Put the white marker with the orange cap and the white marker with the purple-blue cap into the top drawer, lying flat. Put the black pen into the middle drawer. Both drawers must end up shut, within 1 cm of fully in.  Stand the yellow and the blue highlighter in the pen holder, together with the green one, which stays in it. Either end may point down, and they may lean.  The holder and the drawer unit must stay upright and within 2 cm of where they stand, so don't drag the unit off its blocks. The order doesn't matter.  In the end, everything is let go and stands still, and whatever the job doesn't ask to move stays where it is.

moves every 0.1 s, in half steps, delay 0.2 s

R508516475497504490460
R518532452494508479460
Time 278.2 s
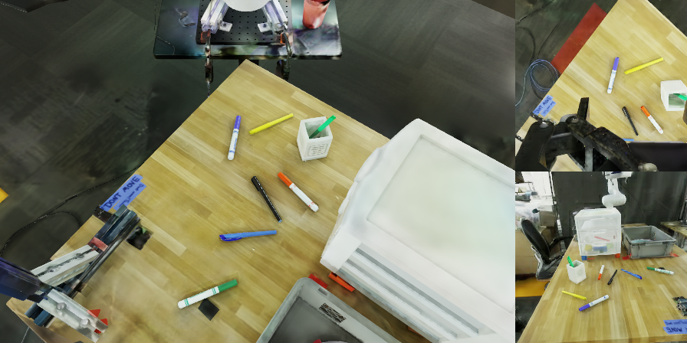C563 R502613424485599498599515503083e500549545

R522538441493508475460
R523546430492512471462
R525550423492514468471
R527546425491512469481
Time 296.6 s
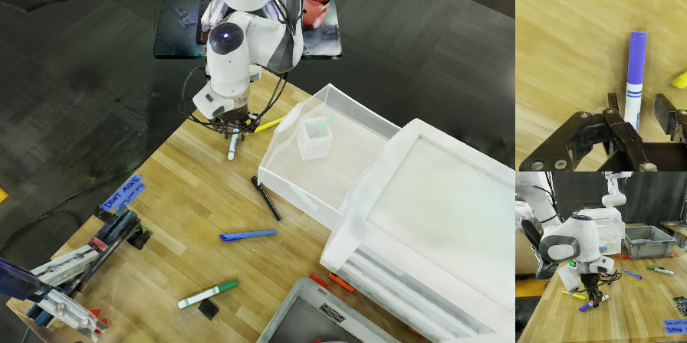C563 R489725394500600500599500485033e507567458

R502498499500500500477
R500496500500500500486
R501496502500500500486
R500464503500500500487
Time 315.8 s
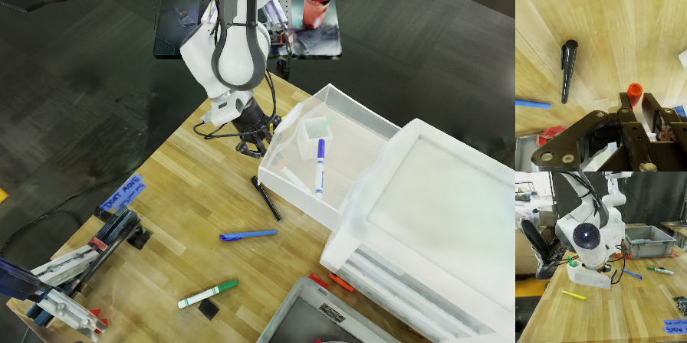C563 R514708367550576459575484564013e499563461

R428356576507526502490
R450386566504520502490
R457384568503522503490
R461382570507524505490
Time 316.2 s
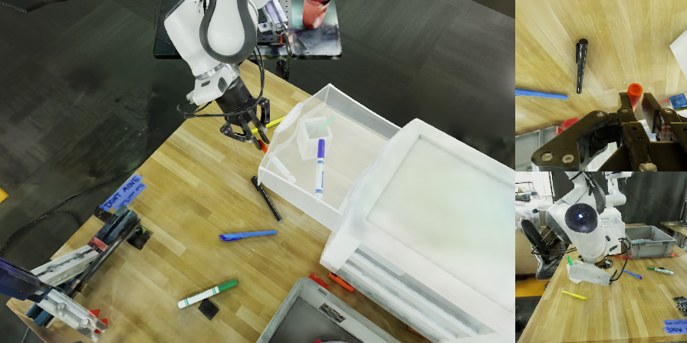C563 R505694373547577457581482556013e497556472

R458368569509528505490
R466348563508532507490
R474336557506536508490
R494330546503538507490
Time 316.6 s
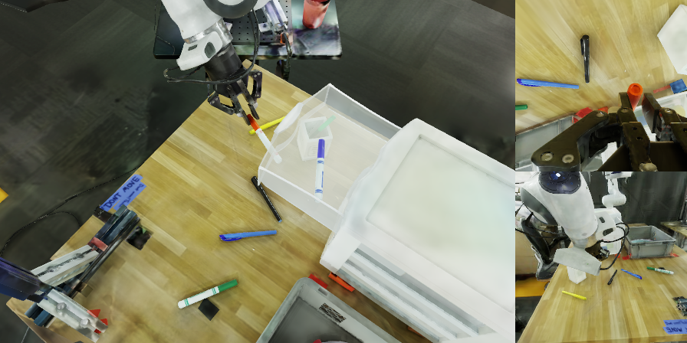C563 R499675380539581457588481544013e496547493

R512332537503540507490
R532340518502540509490
R542350502502542512490
R558370476500542513490
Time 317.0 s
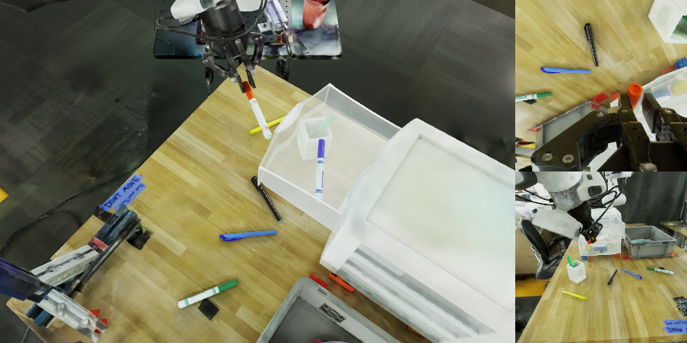C563 R501654383530584455594483530013e497544511

R571388458500540513490
R576416444499532508490
R572438437499526506490
R567454433501522504490
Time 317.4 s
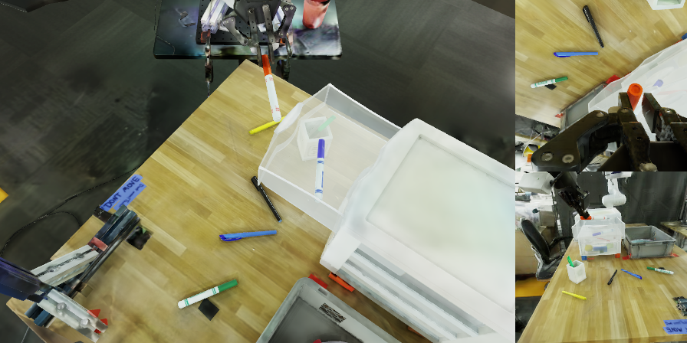C563 R512636379514586451599491511013e503544521

R544472446501516502490
R548482441501514502490
R554488436501512502490
R568488428501512502490
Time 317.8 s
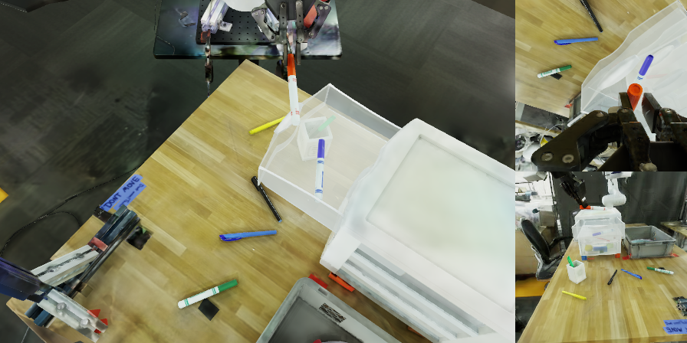C563 R520632373506586450600494502013e508544517

R556488439502510499490
R560496437500510497490
R560502431499510498490
R571510425500510500490
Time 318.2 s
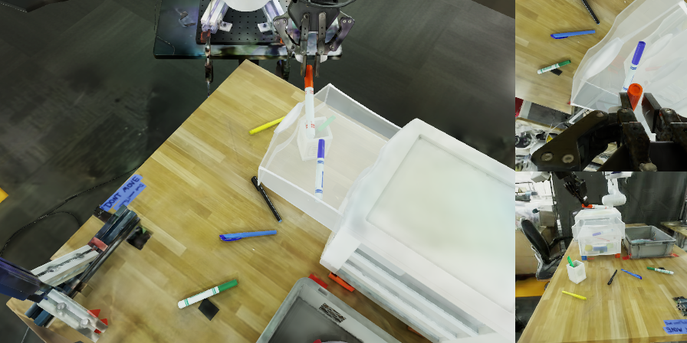C563 R528632365501586450600497496013e508544509

R559506440500508497490
R558518438500508497490
R555530438500510497490
R561540436499510498490
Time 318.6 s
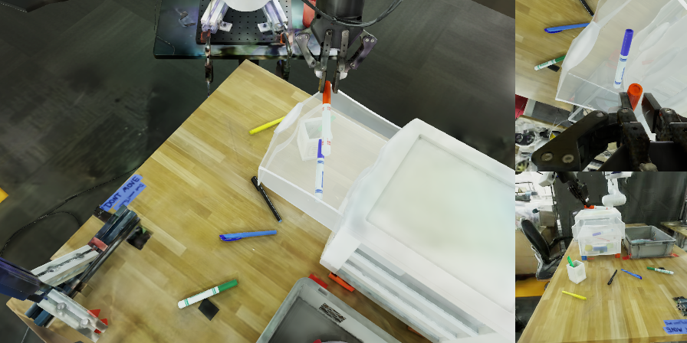C563 R536635357495586449600501491013e504546497

R553558447500508497490
R541572459501506494490
R531580472502504493490
R523578481
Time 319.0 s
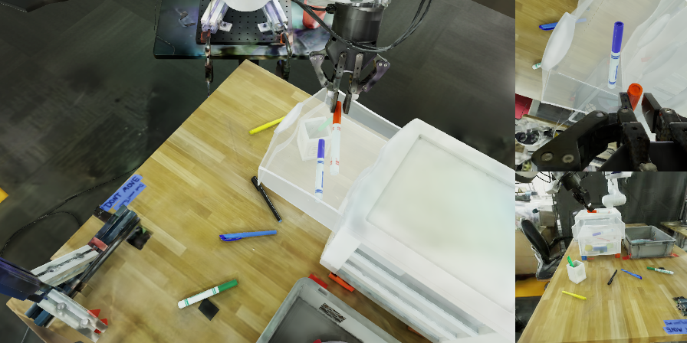C563 R540644352492585449599502487013e499549486

R522556485
R524542486
R524532486
R526528487496498495490
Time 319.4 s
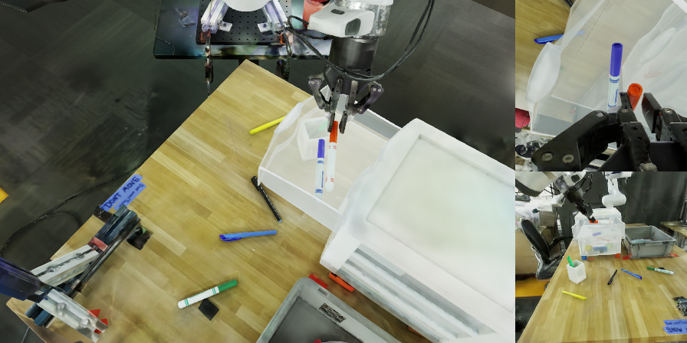C563 R540655351491586451599502485013e496552478

R526526487496498495490
R527520489496498495490
R527516489498496494490
R524514488498496494490
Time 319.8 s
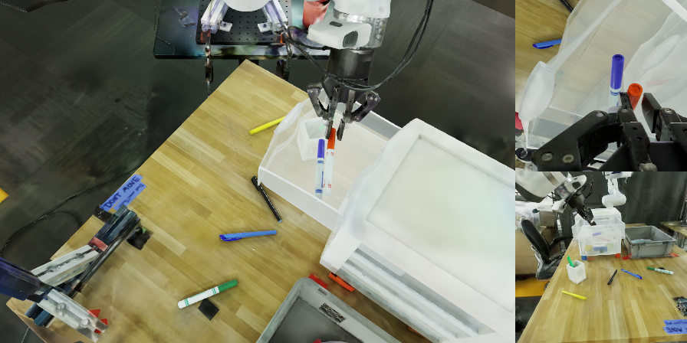C563 R540659351490586450599503485013e495553476

R524514488498496494490
R524514488498498494490
R525512490498498494490
R525508490498498494490
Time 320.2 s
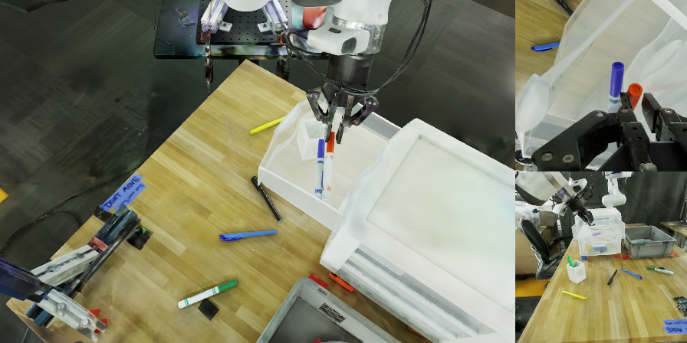C563 R540662351490586451599503485013e495554474

R525502490495496494490
R525498490495496494490
R524498491498496494490
R522498492498498494514
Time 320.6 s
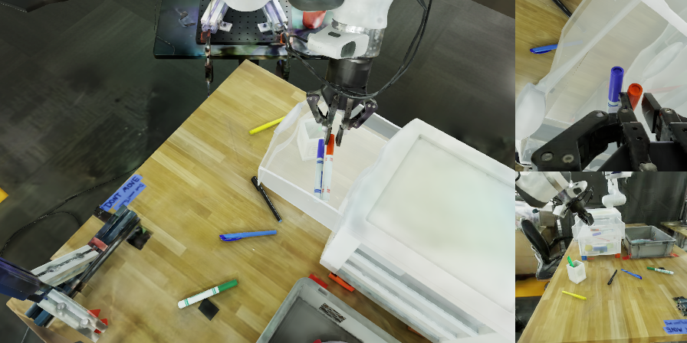C563 R540663351491586450599502485013e495555473

R523496494498498494513
R521498494499498496513
R515498496500498497506
R507500497
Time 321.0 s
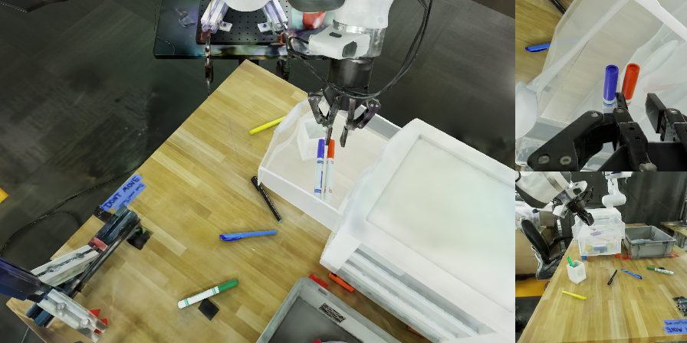C563 R543663350492586449599501486026e495555473

hold
hold
hold
hold
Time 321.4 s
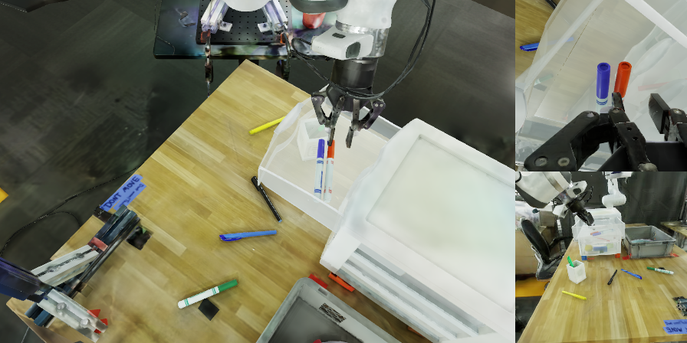C563 R543663349493586449599500486026e495555472

hold
hold
R498466501
R498432501
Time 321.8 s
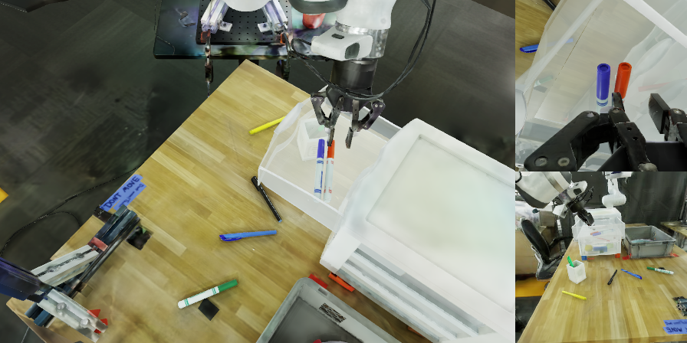C563 R543663350493586449599499486026e495555473

R497398503
R492378506
R474390513499504496500
R460410517503508488500
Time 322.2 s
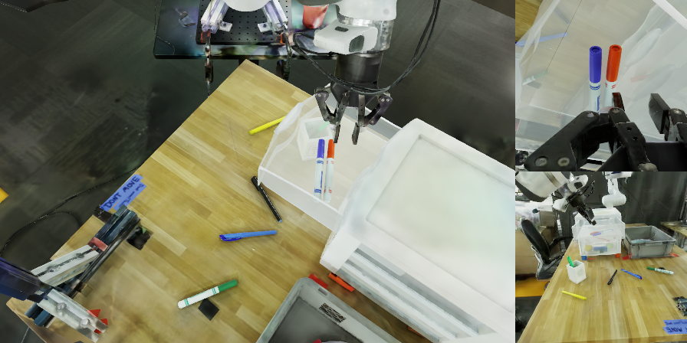C563 R546653347497586449599496488026e496553476

R429444516507512474474
R406474517508512465474
R392498515506512462476
R387512516504512463486
